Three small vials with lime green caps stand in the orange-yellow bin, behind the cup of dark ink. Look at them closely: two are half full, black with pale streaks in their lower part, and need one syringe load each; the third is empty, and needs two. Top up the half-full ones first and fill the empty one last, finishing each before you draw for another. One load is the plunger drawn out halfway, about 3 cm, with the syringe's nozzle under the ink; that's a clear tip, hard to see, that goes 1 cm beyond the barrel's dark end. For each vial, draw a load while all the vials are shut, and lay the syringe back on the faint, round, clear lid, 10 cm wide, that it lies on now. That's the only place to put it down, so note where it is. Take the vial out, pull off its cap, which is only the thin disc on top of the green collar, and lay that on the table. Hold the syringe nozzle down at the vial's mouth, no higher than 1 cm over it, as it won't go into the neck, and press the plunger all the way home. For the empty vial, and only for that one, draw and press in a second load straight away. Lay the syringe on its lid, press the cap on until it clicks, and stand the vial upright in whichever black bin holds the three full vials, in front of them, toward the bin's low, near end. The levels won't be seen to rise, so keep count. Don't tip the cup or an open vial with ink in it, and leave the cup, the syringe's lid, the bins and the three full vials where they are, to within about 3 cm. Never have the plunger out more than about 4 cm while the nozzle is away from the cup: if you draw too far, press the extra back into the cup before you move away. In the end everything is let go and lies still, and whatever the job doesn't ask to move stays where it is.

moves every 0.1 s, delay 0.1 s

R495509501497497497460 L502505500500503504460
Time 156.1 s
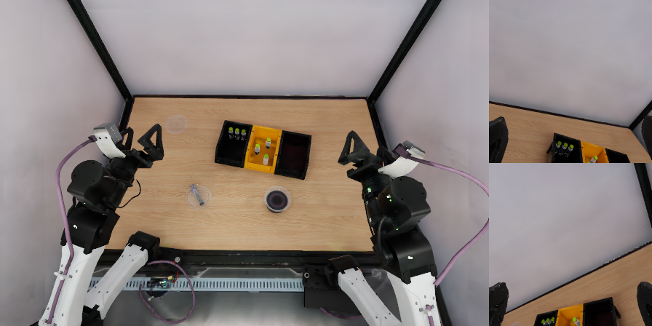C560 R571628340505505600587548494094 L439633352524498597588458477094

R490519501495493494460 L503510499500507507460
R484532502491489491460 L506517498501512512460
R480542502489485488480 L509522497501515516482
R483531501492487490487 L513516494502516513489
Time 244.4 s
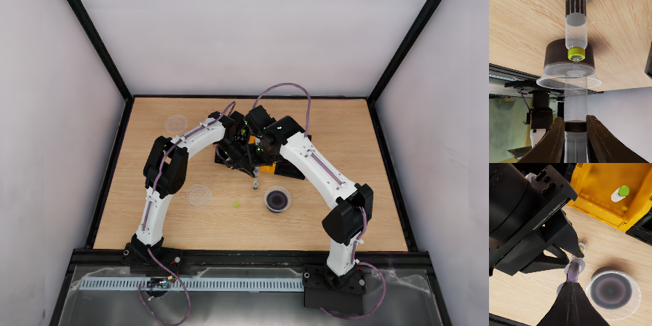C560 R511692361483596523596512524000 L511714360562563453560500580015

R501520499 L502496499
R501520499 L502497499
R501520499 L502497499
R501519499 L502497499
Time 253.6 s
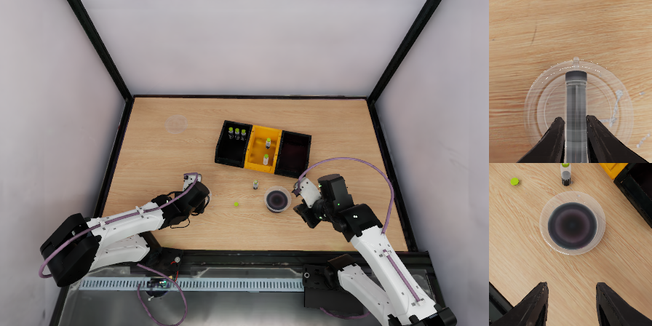C560 R544704328461582541572499569035 L456731347507579561599501488015

L503508502
L503508502
L503509502
L502508501
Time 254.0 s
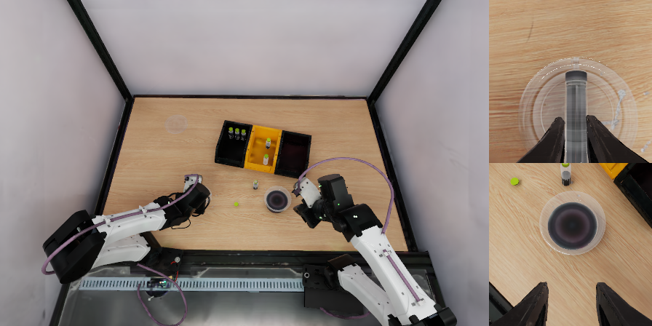C560 R544704328461582541572499569035 L456733348507579561599501487015

L502505501
L502502501
L502501501
L502501501
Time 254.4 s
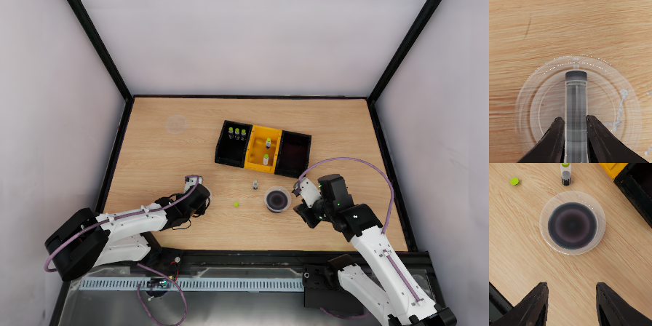C560 R544704328461582541572499569035 L457735348507579561599501487015

hold
hold
hold
hold
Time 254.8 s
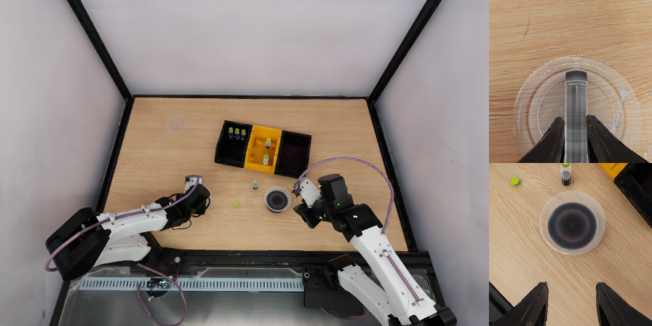C560 R544704328461582541572499569035 L457735348507579561599501487015

hold
hold
L501500500499500500524
L501500500499500500524
L501500500500500500521
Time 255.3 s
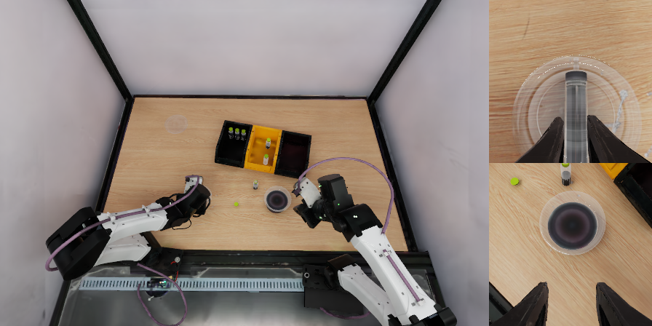C560 R544704328461582541572499569035 L457735348507579561599501487026

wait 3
L501492501
L501486501
L501480502
L501475502
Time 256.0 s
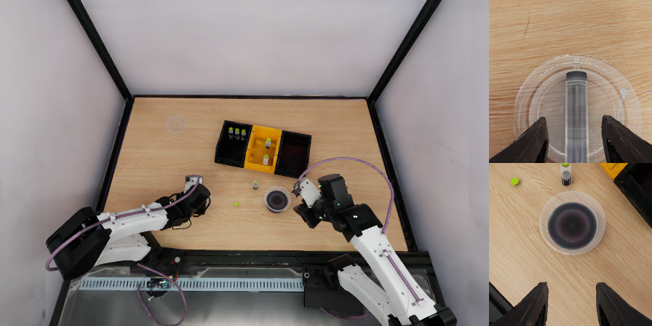C560 R544704328461582541572499569035 L457733348507579561599501487037

L506476500497501501493
L509479496494502503493
L520485493488506505495
L529492488482510507500
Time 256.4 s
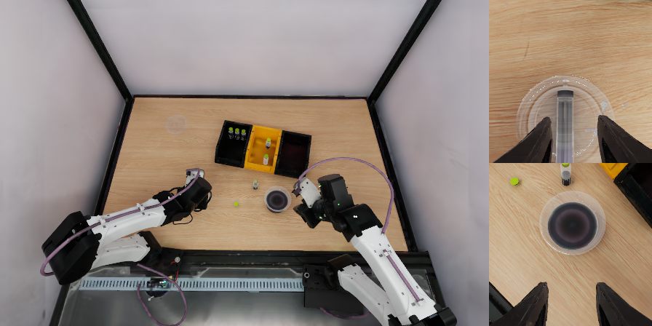C560 R544704328461582541572499569035 L460726350509579561599499487031

L537500483478512508500
L540503480476514509500
L526504481481510507500
L526503481481510507500
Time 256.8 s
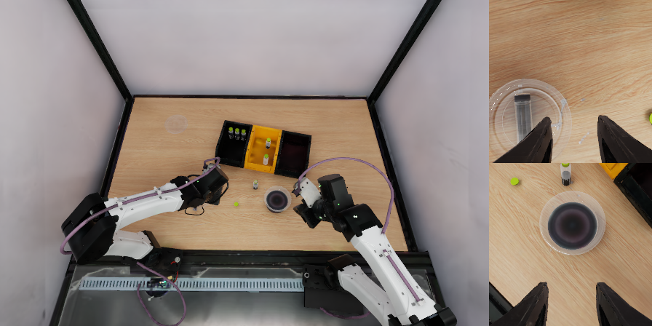C560 R544704328461582541572499569035 L473724349510589546597502476031

L526502480480511508500
L524501483483511507500
L524502482483511507500
L516503480484510507500
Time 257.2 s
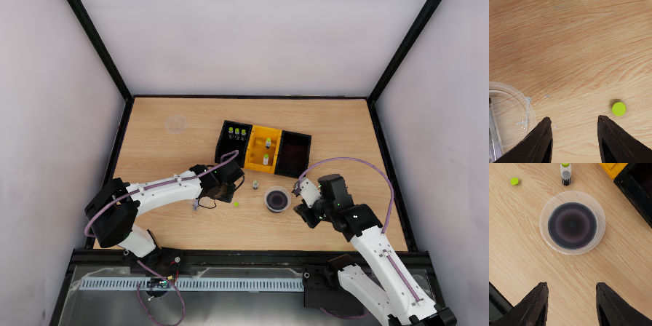C560 R544704328461582541572499569035 L483724348509595530595501467031

L518502482484510507500
L515502483486509506500
L510504484488508506500
L506505484490506505500
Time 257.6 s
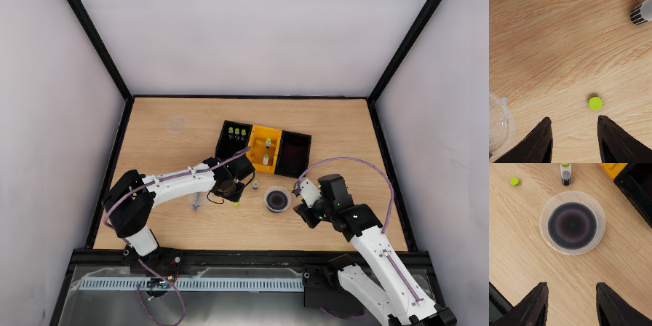C560 R544704328461582541572499569035 L489724346507598519592500462031

L505506485492506505500
L504506486493505504500
L505505488493505503500
L505504489494505503500
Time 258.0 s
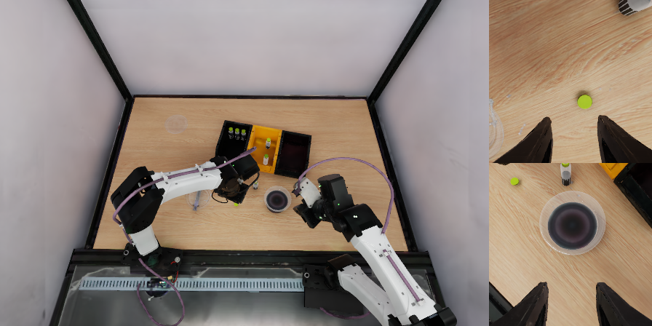C560 R544704328461582541572499569035 L492727345506599513591500458031

L505504490494504503500
L503502490495504503500
L500501490496503503500
L499499490497503503500
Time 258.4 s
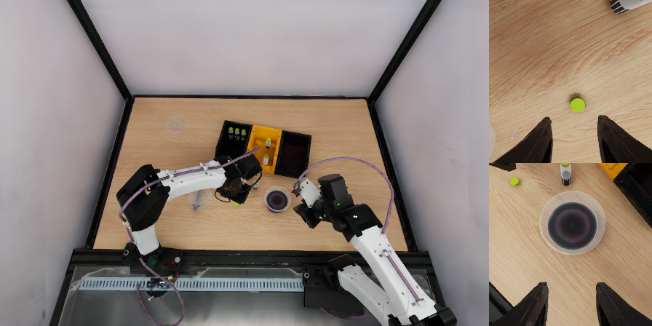C560 R544704328461582541572499569035 L494728345506599511590499457031

L498499490497502503500
L498499490497502503500
L498499491497502503500
L498499493498502502500
L498500495
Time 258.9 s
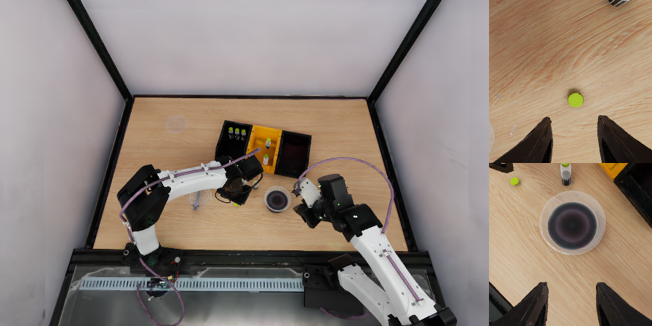C560 R544704328461582541572499569035 L494727343505599509590500456031

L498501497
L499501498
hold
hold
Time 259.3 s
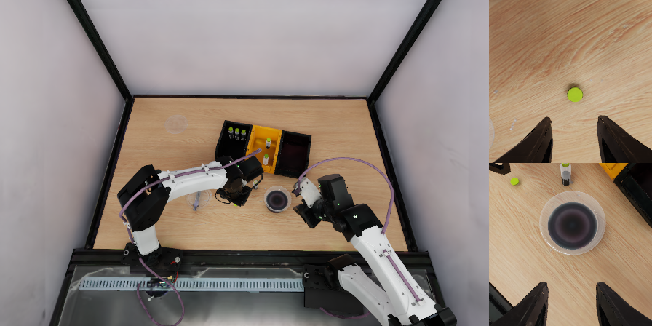C560 R544704328461582541572499569035 L493727342504600508589500455031

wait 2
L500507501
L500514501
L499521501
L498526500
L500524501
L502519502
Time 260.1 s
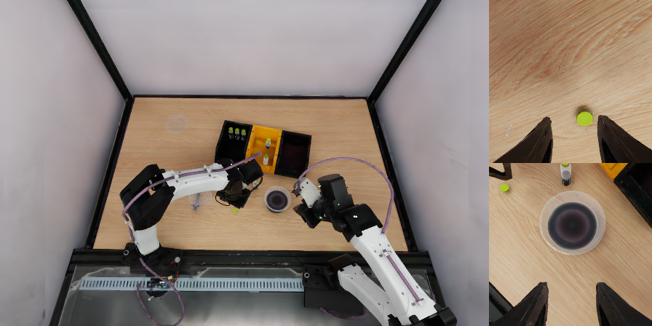C560 R544704328461582541572499569035 L492732342502600507589501455031

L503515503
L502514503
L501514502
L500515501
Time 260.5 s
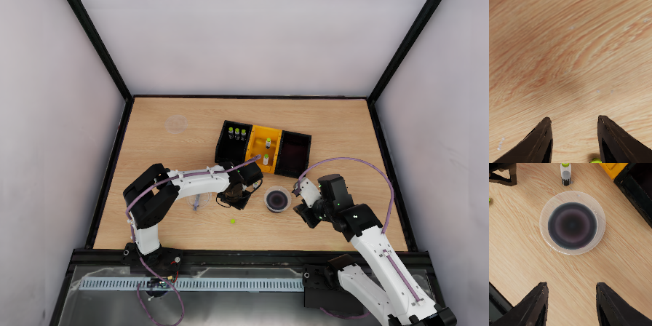C560 R544704328461582541572499569035 L493736342503600507589501455031

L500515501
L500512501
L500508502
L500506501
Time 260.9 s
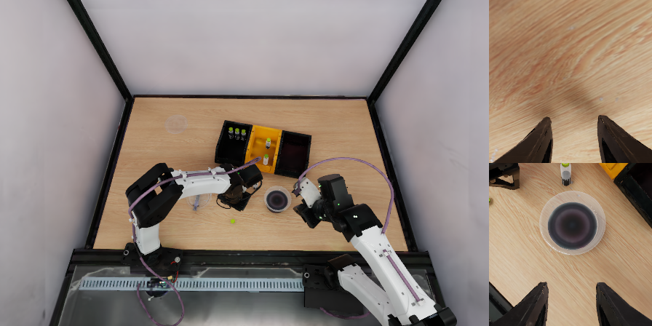C560 R544704328461582541572499569035 L493739342503600507589501455031

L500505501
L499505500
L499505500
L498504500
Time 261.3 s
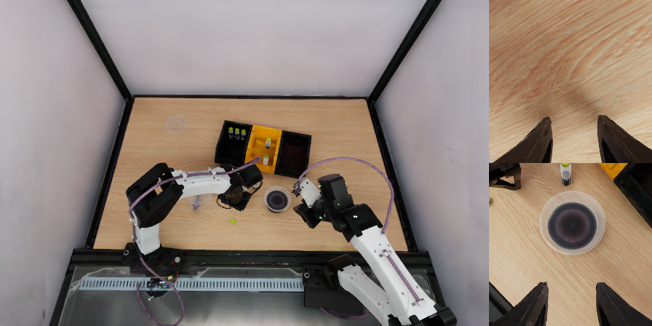C560 R544704328461582541572499569035 L493739342504600508589500454031

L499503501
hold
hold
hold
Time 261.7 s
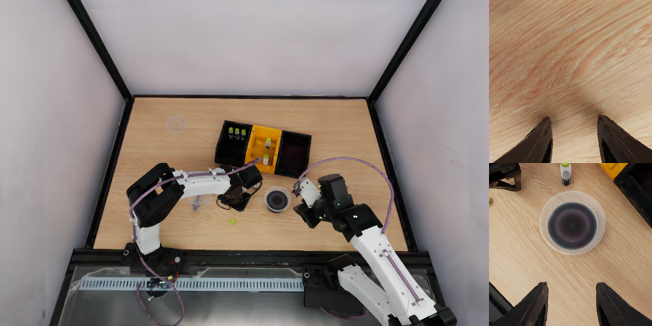C560 R544704328461582541572499569035 L493740342504600508589500454031

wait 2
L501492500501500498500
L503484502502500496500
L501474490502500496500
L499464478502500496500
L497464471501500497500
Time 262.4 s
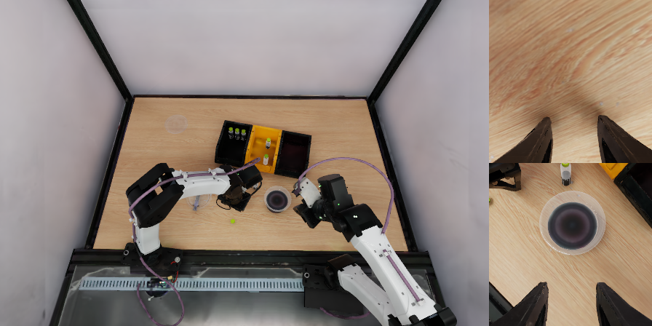C560 R544704328461582541572499569035 L493738341505599509589499454031

L495471469500499499500
L492482474499497502500
L489490478498496503500
L490491482499497502500
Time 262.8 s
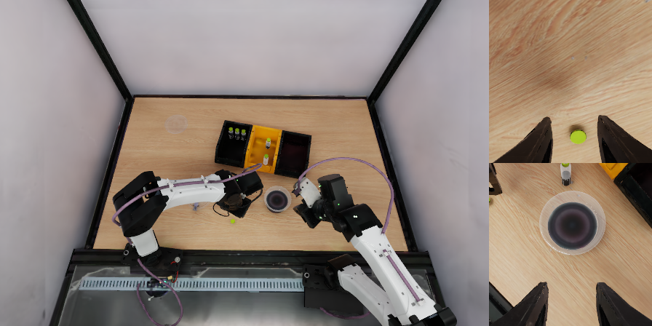C560 R544704328461582541572499569035 L493732333506599508588499452031

L492489486500497501500
L494487488
L495487490
L494488490
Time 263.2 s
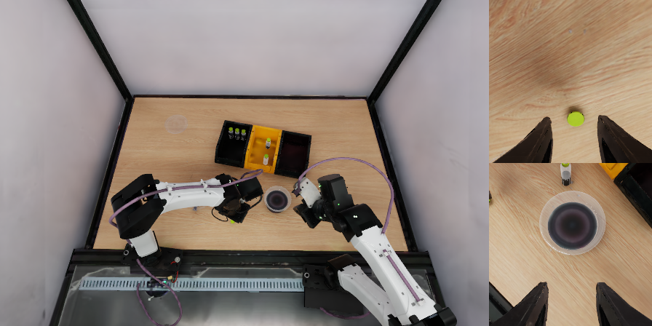C560 R544704328461582541572499569035 L492732329504600507588499453031

L494488490501497500500
L495489492
L496489495
L496490498
